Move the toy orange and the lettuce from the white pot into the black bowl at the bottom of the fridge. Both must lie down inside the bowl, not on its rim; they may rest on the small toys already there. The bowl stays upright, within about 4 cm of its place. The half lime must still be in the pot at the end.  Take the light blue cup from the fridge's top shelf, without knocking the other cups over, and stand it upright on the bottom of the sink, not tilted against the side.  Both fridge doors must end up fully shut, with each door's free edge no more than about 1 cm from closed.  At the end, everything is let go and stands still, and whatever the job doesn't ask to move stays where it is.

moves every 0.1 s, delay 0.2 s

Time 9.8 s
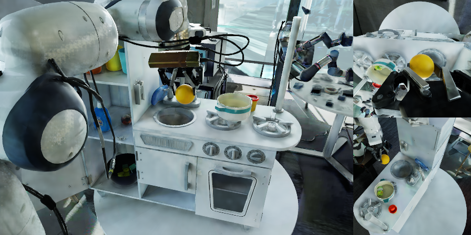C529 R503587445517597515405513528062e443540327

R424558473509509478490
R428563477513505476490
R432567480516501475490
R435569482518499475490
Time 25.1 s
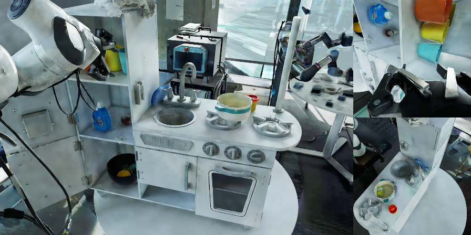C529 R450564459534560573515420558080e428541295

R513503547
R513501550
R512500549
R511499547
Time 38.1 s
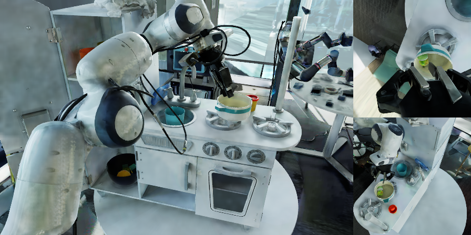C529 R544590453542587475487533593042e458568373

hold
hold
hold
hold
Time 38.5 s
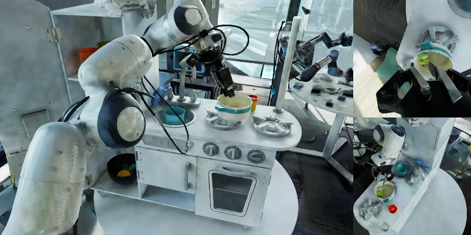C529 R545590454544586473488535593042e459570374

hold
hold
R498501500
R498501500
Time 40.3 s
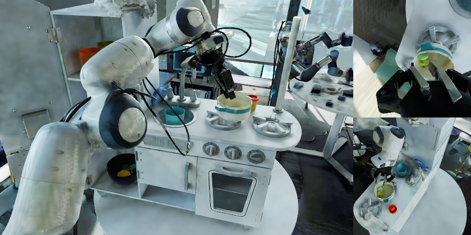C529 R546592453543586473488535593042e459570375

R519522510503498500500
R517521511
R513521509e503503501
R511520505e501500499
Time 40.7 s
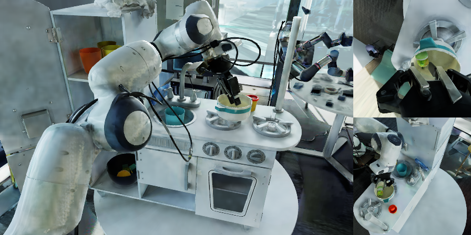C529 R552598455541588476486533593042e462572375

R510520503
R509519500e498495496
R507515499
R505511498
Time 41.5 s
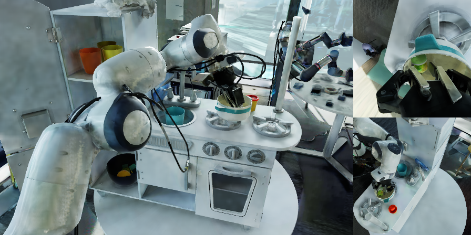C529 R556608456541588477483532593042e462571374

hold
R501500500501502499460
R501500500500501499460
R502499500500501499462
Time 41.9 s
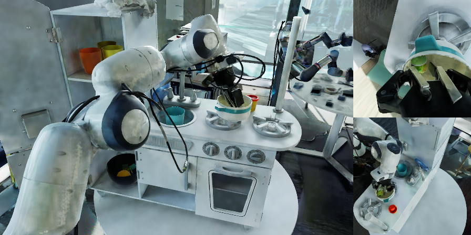C529 R556608456541589478484531594041e461570373

R502499500499500499468
R502499500499500499469
R501499500500500500469
R501499501500500500469
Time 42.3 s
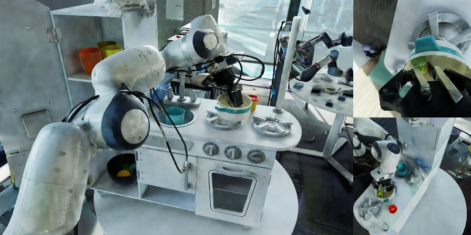C529 R556608455541588478485531594032e461569373

hold
hold
hold
hold
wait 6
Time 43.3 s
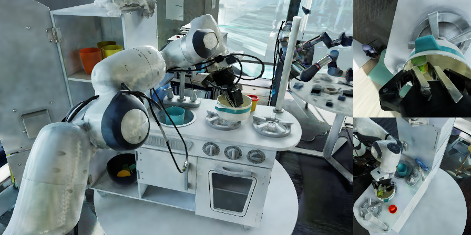C529 R556608456541588478485531594032e461570373

hold
R500502500
hold
hold
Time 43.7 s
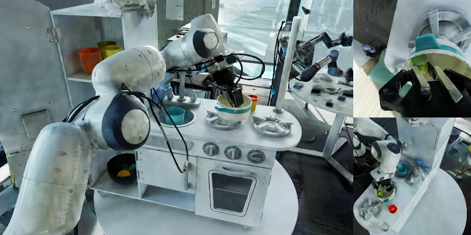C529 R556608456542588478485531594032e461570373

hold
hold
hold
hold
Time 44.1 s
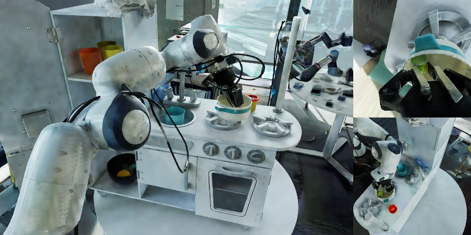C529 R556608456542588477485531594032e462570374

hold
R497490501
R494479503
R489463503501494501490
R485452503502488501490
R479450498504483501490
R472451491505481502490
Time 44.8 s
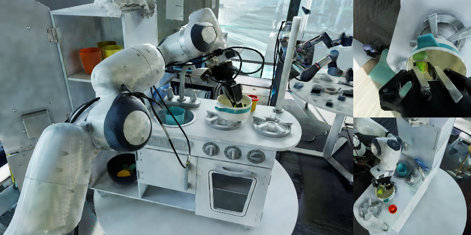C529 R554602456542588478483531594032e462570373

R459465481506481503490
R448482471507482504490
R431502460509483506490
R417517452510482507490
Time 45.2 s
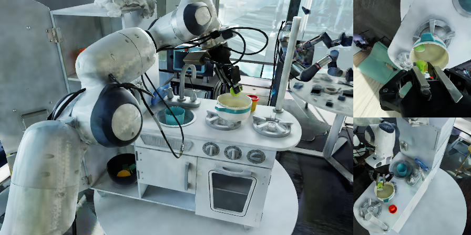C529 R548586456544589490468526591032e457561365

R405534444510482508490
R397554439509482509490
R392573442508481507490
R387584446507480505490
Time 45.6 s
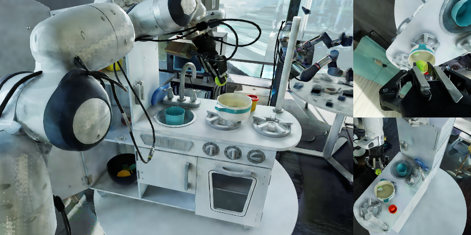C529 R533575449543590508455513589032e448545341

R386593454506480501490
R389598461505480498490
R399597473505482494490
R409586484506483491490e488507447
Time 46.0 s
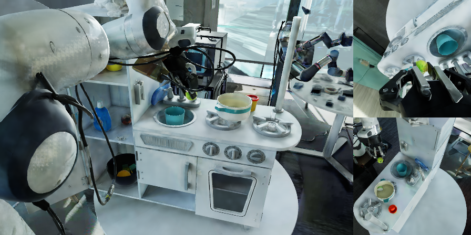C529 R507588440539590522442506581032e444539313

R417577491507484489490e486505466
R422573495506485488490
R427572498506486488490
R429572500506486488490
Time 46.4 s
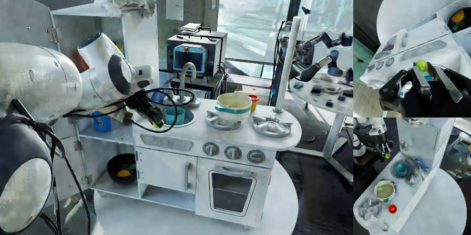C529 R482611438543585531431509572032e440540301

R432573505507486489490
R434576510507485491490
R438579517508485493490
R440581522508484494490
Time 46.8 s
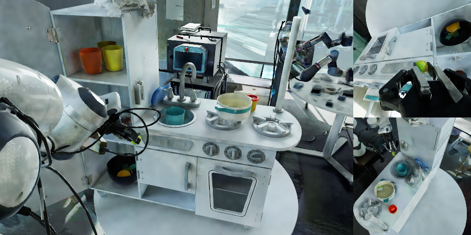C529 R464627440550577540425515564032e436539303

R444583528508484496490
R446584533508483498490
R451579537508484500490
R457575538507485501490
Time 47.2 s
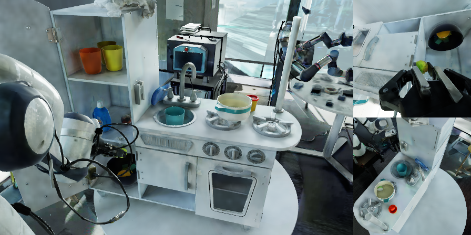C529 R447649448552564556418518554032e434539321

R463565532506487501490
R466557525504489501490
R472542514502491501490
R476531505501493501490
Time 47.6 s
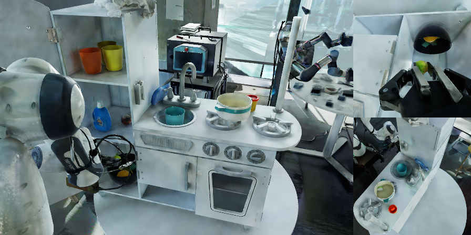C529 R439666461545557568412516545032e435544343

R481520497500494502490
R484514492499495501490
R486511488498495501490
R486510486498496501490
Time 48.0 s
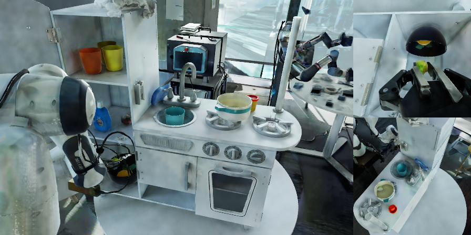C529 R436673466543555572411514543031e436548353

R486510486498496501490
R486511485498496501490
R489510485498496501490
R494508487498497501490
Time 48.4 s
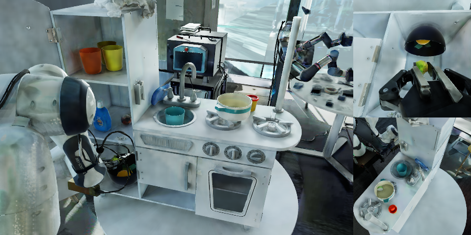C529 R434673467542555572410514542031e436548353

R499504491
R501501495
R502498498
R501496499
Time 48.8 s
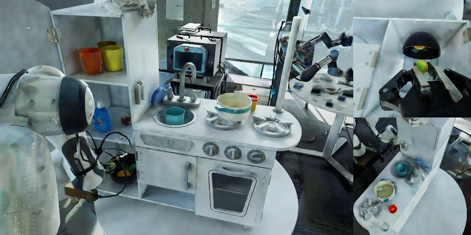C529 R432676464540556573409514539031e435548353

R500496500
R500496500
R500497499
hold
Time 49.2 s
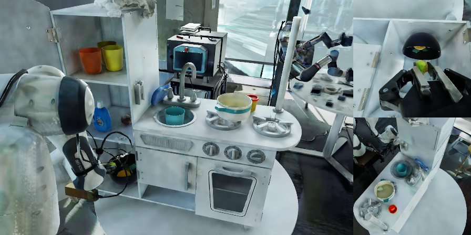C529 R432676463539557572409514539031e435548353

hold
hold
hold
hold
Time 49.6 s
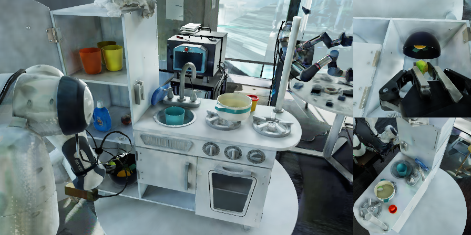C529 R432675463539557573409514539031e435548352

R503506508
R507511515500502500490
R512520528
R516528540501503501490
R519536549501504501490
R520542554501504502490
R521545556501505502490
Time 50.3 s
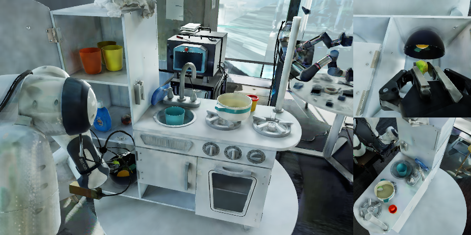C529 R435677466540556572409514540031e436549355

R521545557501505501490
R519542552501504501490
R516539547501503501490
R512532536
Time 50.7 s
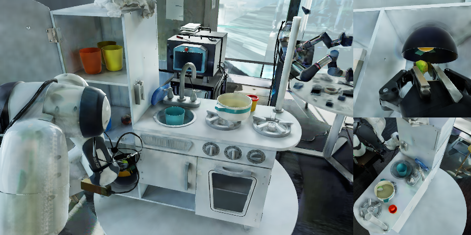C529 R441685478542556571411512544031e438558367

R509526527
R505519519
R503513513
R502510510
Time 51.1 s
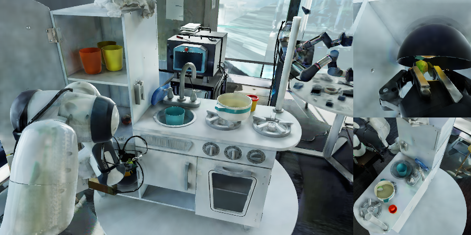C529 R445694488543556570412511545031e440566376

R502508509
R502508508500501500515
R502508508500501500515
R502508507500501500515
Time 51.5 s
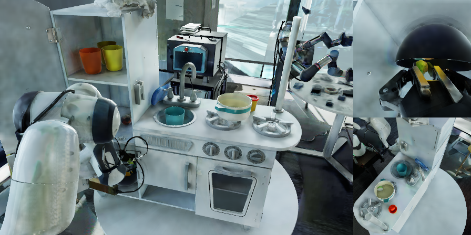C529 R445695489543556571412511546031e441568377

R502506505500501500509
R501504503
hold
hold
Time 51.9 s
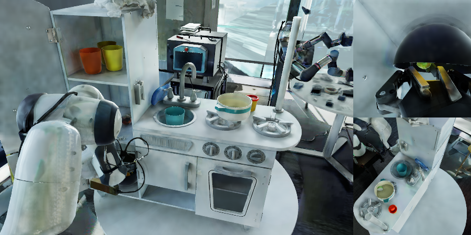C529 R446697491544556570412511546047e441570378

R499497499
R500497499
R500498498
R501498498
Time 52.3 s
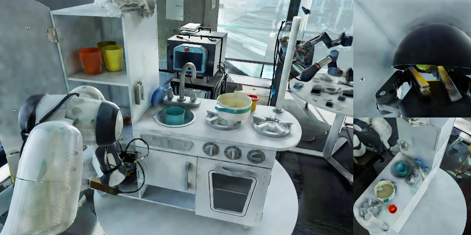C529 R446697491544556570412510547047e441570379

R501498498
R501498498
R500498498
R500498498
R500498498
R500498498
R500498498
R500499498
R500500498
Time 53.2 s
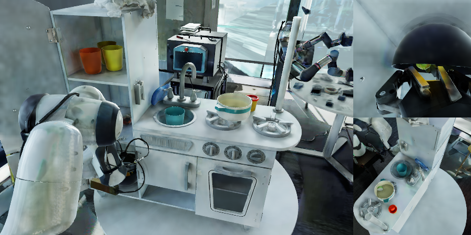C529 R446697491544556570412511546047e442570379

R500500497
R500500497
R500500498
hold
hold
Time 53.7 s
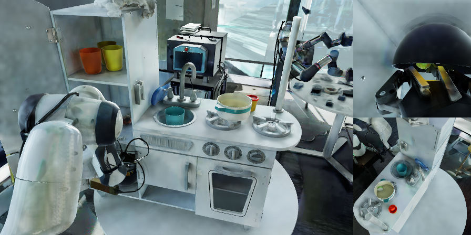C529 R446697491544556570412511546047e442570379

hold
R496492493
R491484486
R481472470
R473462456
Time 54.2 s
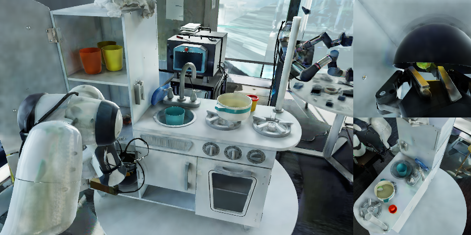C529 R446696491544556570412511546047e441570378

R464456444502498498540
R458453436504497497540
R452456433508494495538
R448460433511493495529
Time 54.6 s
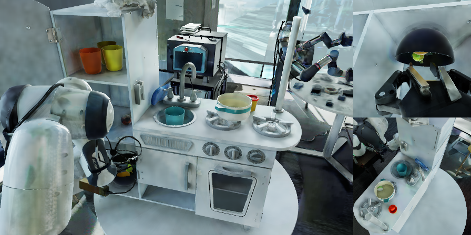C529 R437688480543557570411511545054e438560369

R445465435513491494521
R443467438515490494512
R441468441516489494500
R440468443516488494500
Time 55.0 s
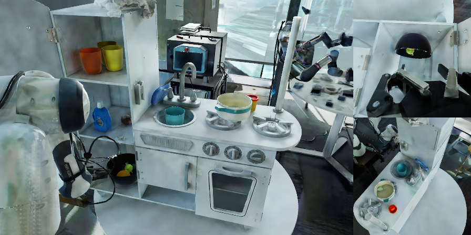C529 R420678460540548578409513539087e431550355

R438466446517488495500
R436465450518488496500
R431462457520488498500
R428461463521488499500
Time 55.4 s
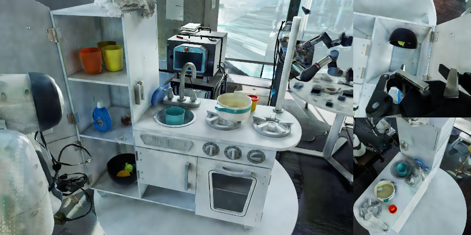C529 R402670443533533589406516529088e424545345

R424459473523488501500
R421459481524488503500
R424464491523489505500
R426471499521490506500e473523539
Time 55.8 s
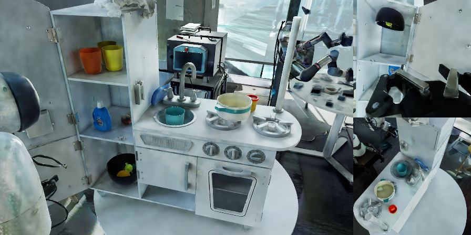C529 R384659432523514596404516521088e418544339

R435480507518492507500e476525543
R443487512514493507500
R458497514509495507500
R467501512506496506500
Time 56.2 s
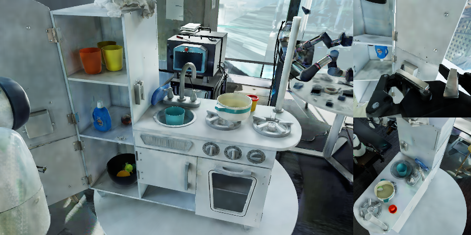C529 R364644428512488599401511513088e412547342

R475504508503497505500
R480504506502497505500
R483504506501497505500
R484504505501497504500
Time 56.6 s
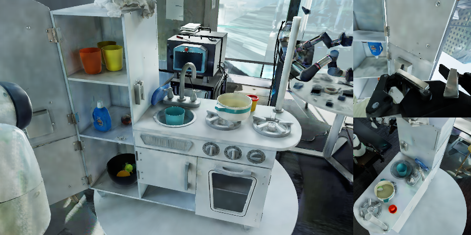C529 R358642429511482598401508512088e409551348

R484504506501497504500
R484504506501497504500
R487505505501498504500
R492505504
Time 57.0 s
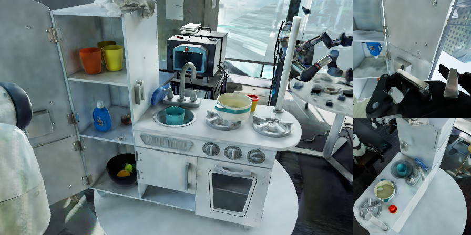C529 R357642429510482598401508511088e409551348

R496504503
R499501501
hold
R501497499
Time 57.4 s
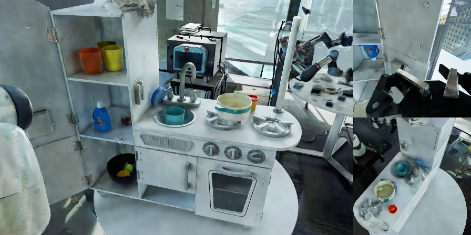C529 R354644431509481598401504510088e407553351

R501497499
R501497499
R501497499
R501498499
R501498499
R501498499
R501498499
R501498499
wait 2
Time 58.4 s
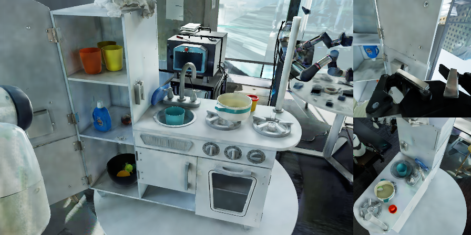C529 R354644431509481598401504510088e407553351

hold
hold
hold
hold
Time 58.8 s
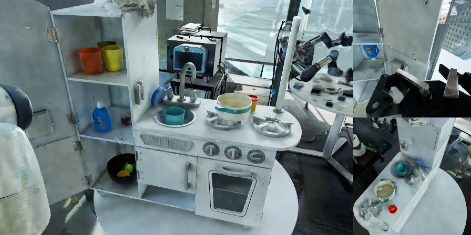C529 R354643431509481598401504510088e407553351

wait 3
R501499509499501501500
R501498517498502502500
R502497528498503503500
R501496537497503504500
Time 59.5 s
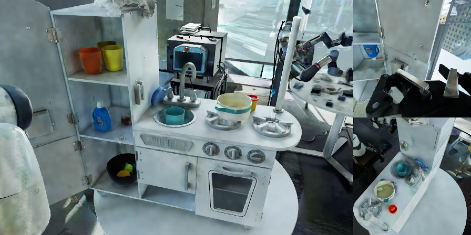C529 R354643431509481598401504510088e407553351

R501496540497503504500
R500497539497503504500
R499499530498502503500
R497500521e507506515
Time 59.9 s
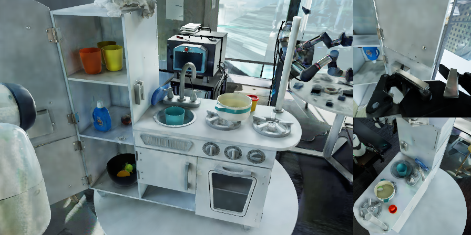C529 R356641439513483598401500513088e409552351

R496502513e507505513
R497504509497500500500
R498505506496500500500
R499505505495500499500
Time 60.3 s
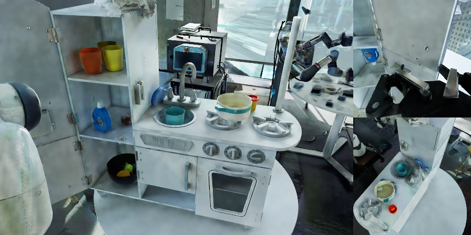C529 R357640444514483598401498514088e411552352

R501504503495500499500
R503502501494499500500
R506501498493499500500
R509500496492499500500
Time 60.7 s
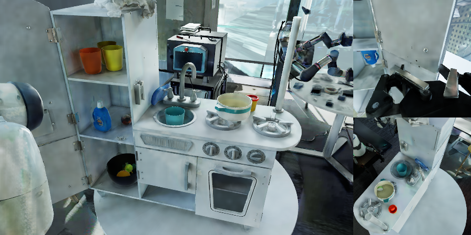C529 R356641444513487598401498513088e412552352

R512499493491499500500e518484478
R514498491490499500500e518483473
R516498490489499500500
R518498490489499500500
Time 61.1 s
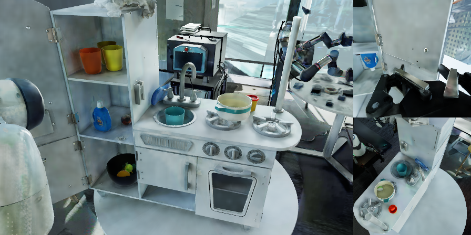C529 R357642443511494599401498511088e415548347

R521497489488499500500
R523497488488499500500
R527497486487499500500
R530496485487499500500
